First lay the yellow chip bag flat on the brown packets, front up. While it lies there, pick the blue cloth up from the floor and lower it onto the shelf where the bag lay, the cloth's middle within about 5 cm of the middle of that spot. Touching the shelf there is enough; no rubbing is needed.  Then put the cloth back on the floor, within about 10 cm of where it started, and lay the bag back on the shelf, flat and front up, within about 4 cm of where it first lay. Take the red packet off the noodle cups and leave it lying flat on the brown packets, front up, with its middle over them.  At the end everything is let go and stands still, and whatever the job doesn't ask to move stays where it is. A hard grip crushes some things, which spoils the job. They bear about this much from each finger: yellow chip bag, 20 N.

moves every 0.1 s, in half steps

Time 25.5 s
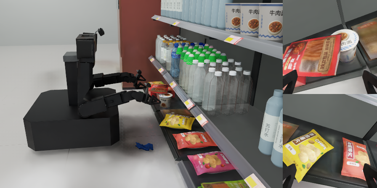C521 R528661643594533512522471407099e412659607 L509666758592538512499532405099e388659763

R501502506e504500501
R503508521501498504500e512500504
R508514543499492508500e526502505
R516520565497490510500e543500508
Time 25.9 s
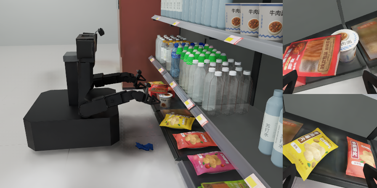C521 R527663648592536515526472408099e414659607 L509666758592538512499532405099e388659763

R519526583496488512500e559500510
R515536599492484513500e567498511
R510542606488482517500e575494514
R506546612484480518500e583490515
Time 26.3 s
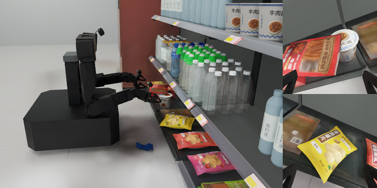C521 R529669668585547523539470413099e427658609 L509666758592538512499532405099e388659763

R502546611478480515500e588486518
R494552604472480514500e592480518
R490558595468480514500e592476520
R488558579462480511500e592470520
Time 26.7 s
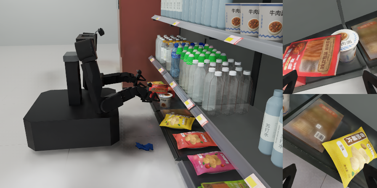C521 R526679689577560524554460426099e444655613 L509666758592538512499532405099e388659763

R488558559457482506500e592466522
R491556539453486504500e588460522
R496556516452488500500e584458521
R504548497450490496500e580454521
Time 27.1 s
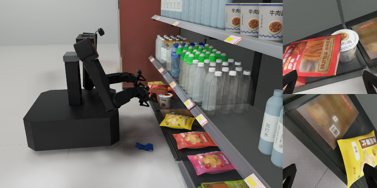C521 R522689698573567512562442447099e460648619 L509666758592538512499532405099e388659763

R513544477451494492500e574452520
R523534463451496488500e566452519
R531526450453498486500e560454516
R536516444458500484500e553456515
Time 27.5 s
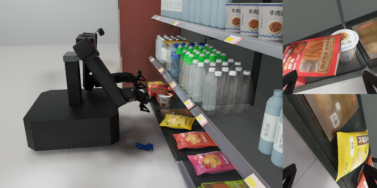C521 R523696693577563495559425470099e472640623 L509666758592538512499532405099e388659763

R538510442462502483500e545458514
R539502447468502484500e537464513
R536498452474502484500e529470508
R531494460479504487500e522476505
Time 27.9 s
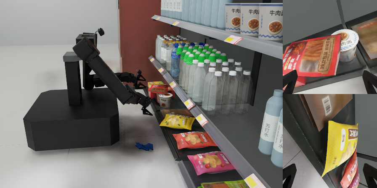C521 R528697685583554483552416485099e479634626 L509666758592538512499532405099e388659763

R524496469485504492500e514484502
R519494480495502495500e508490499
R516494488
R514494488
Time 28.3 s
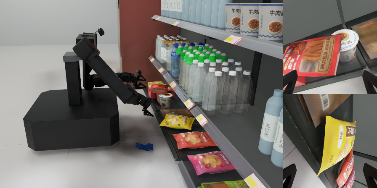C521 R529697684584552481550414488099e480633626 L509666758592538512499532405099e388659763

R514494488
R512494487
R512494487
R509496491
R507498495
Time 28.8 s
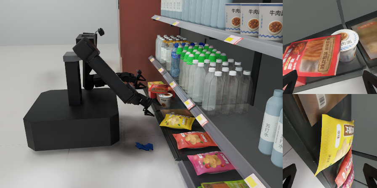C521 R530696682584551480549414488099e480632626 L509666758592538512499532405099e388659763

hold
hold
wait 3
R515504494
R530510486
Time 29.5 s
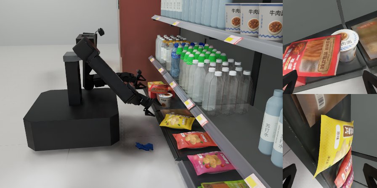C521 R532697682584550481549413488099e481632626 L509666758592538512499532405099e388659763

R550516472498502500495
R561518466498504500495
R563518466498506500494
R553518477500504500494
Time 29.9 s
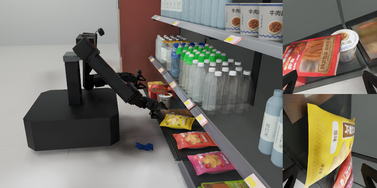C521 R543701674585549480548413490092e482631626 L509666758592538512499532405099e388659763

R530512490500502500494
R518512504502502502494
R518514516504498503494
R514510516
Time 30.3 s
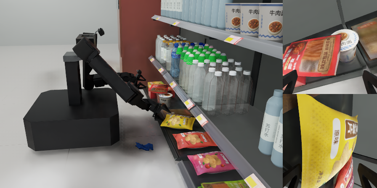C521 R548703671584549479548413490083e482631627 L509666758592538512499532405099e388659763

R511510509
R513510510
R511510511
R508508513
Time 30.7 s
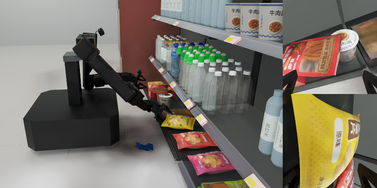C521 R551705670585549479548413491083e482631629 L509666758592538512499532405099e388659763

R502506516
R504506517
R506508517
R506510515
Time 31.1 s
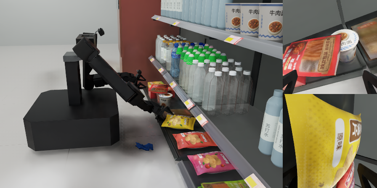C521 R553706669585549479548413491083e482631630 L509666758592538512499532405099e388659763

R502506516
R496504518
R493502521
R493502521
R493502521
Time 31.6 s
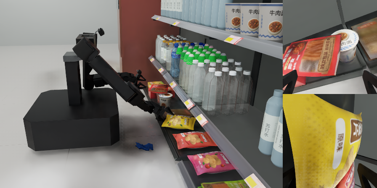C521 R554707668584549478548413490083e482631631 L509666758592538512499532405099e388659763

R493502521
R493502519
R494504513
R497504506
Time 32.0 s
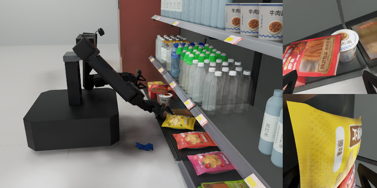C521 R554707671584550479549413489083e482631632 L509666758592538512499532405099e388659763

hold
hold
R503506496
R507508495
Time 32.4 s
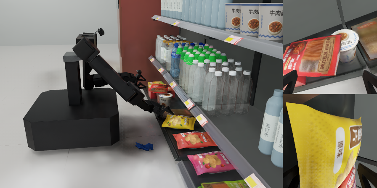C521 R554707671584550480549413489083e482631633 L509666758592538512499532405099e388659763

R509510493
R509512493
R505510495
R503510494
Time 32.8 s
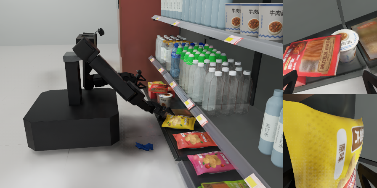C521 R556708670584550480548413489083e482631635 L509666758592538512499532405099e388659763

R503512494
R499512496500502500495
R494510497500502500495
R490512499500500502494
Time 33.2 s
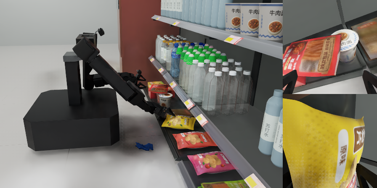C521 R557709670584549479548413489077e481632636 L509666758592538512499532405099e388659763

R490512499500500502494
R492510499500500500494
R492510499500500500494
R492508499500500502494
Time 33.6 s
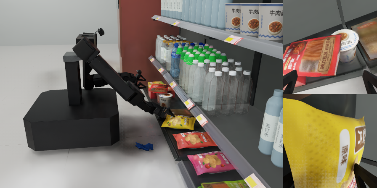C521 R556709670584549479548413489071e481632637 L509666758592538512499532405099e388659763

R492508499500500502495
R494508499
R494508499
R494506499500500502507
R494506499
R494506499
R494506499
R494506499
R494506499
R496506499
R496506499
R496504499
R496506499
R496506499
R496506499
R494506499
R494506499
R496486499
R496468499
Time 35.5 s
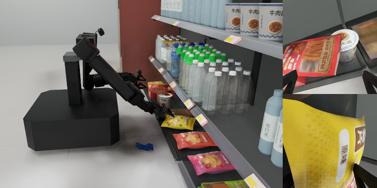C521 R555709670583551478549414488070e481632636 L509666758592538512499532405099e388659763

R498440516
R509416521501496496500
R517414553503486492500
R522420578506480489500
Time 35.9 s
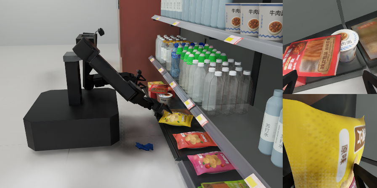C521 R551702675582554480553416490070e483629630 L509666758592538512499532405099e388659763

R518440563503484490500
R512458562501480492500
R511462582501472490500
R511458584503472490500
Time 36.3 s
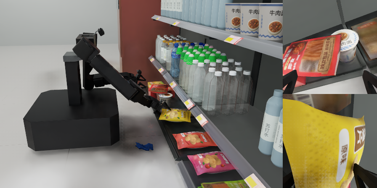C521 R550701684584554491554416496070e484628632 L509666758592538512499532405099e388659763

R511458586503472490500
R513460582501470490500
R515462573501474492500
R516464575501478490500
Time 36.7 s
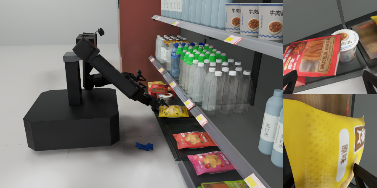C521 R547701699584554508554416505070e485627637 L509666758592538512499532405099e388659763

R517468567501480490500
R521474557499484490500
R526472534499492490500
R528480520499496490500
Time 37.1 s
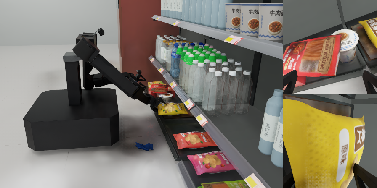C521 R545701708583554516553416508070e485627643 L509666758592538512499532405099e388659763

R528486518499498490500
R524490519497498492500
R515490522499498494500
R512492518499498494500
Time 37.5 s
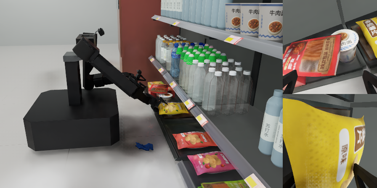C521 R546702711584552516552415509070e484627647 L509666758592538512499532405099e388659763

R513492510499498494500
R513496506499498494500
R511500506499498494500
R510504503
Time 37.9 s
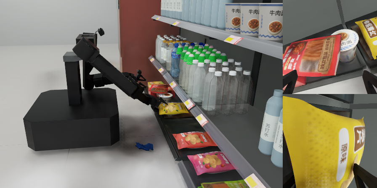C521 R547703713584551517551414508069e483628650 L509666758592538512499532405099e388659763

R510504501
R508500499
R506500497
R506500497
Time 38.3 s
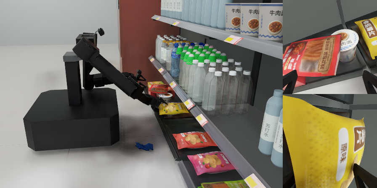C521 R547703713584551517550414508069e483628651 L509666758592538512499532405099e388659763

R506500497
R506498497
R507498495
R507498495
R506498497
R507498495
R507498495
R507494495496500497514
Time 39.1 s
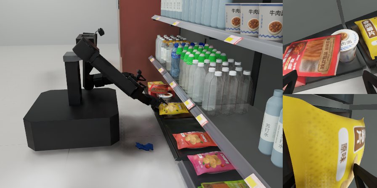C521 R547703713584551517550414509072e482628651 L509666758592538512499532405099e388659763

R509492495496500497508
R498486498498500498508
R490478499
R465472507502496498506
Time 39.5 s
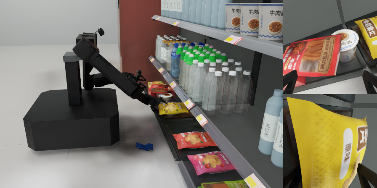C521 R545703713585551515550414510082e483628650 L509666758592538512499532405099e388659763

R449466503502496498505
R437462502504494499505
R430458507504494499500
R444460509506494499500
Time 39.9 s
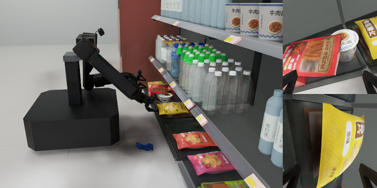C521 R533699712584552514551415511087e483629641 L509666758592538512499532405099e388659763

R453462492503488504500
R459464462497488508500
R479468459497492506500
R504466456495490505500
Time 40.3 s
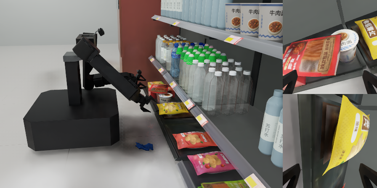C521 R524698705579558517556419518087e485627630 L509666758592538512499532405099e388659763

R507468448492484511500
R508466441494484511500
R515474419491488511500
R510476427490484513500
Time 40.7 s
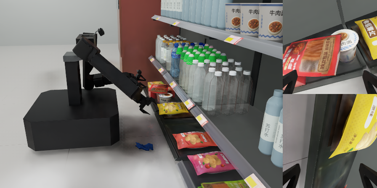C521 R522698692569569520563428531087e488620618 L509666758592538512499532405099e388659763

R506472438492484513500
R511470435492486511500
R509474433492484513500
R507476430490486513500
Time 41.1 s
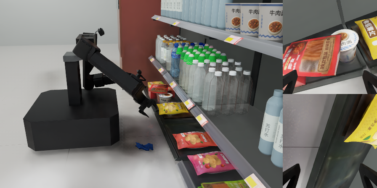C521 R520699679557579521567440544087e489611607 L509666758592538512499532405099e388659763

R507478428491486511500
R503484434490484513500
R500488436490488513500
R500492437491488511500
